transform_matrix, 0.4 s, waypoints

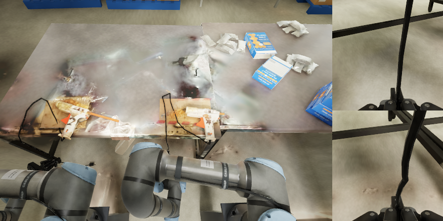R 413 -29 255, 77 -23 -59, -29 -96 0, 4. L 382 742 257, 77 -39 -50, -45 -89 0, 5. Camera 70 6 1423, 51 -2 -86, -3 -100 1
right matrix: 0.568 -0.287 0.772 0.413 -0.168 -0.958 -0.233 -0.029 0.806 0.003 -0.592 0.255; gripper: 0.004
left matrix: 0.441 -0.453 0.775 0.382 -0.227 -0.891 -0.393 0.742 0.869 -0.003 -0.495 0.257; gripper: 0.005

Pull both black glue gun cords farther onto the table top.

right matrix: 0.567 -0.287 0.772 0.386 -0.169 -0.958 -0.232 -0.025 0.807 0.001 -0.591 0.308; gripper: 0.000
left matrix: 0.440 -0.453 0.775 0.373 -0.225 -0.891 -0.394 0.744 0.869 -0.001 -0.494 0.315; gripper: 0.000
